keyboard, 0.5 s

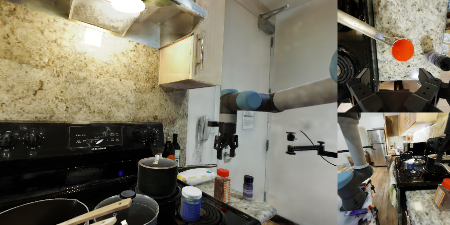R 267 179 775, 0 100 1, 81 0 58, 85. Camera 332, 0 -1 100, 100 -5 0

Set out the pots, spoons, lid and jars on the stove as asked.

> d3 f2 w3
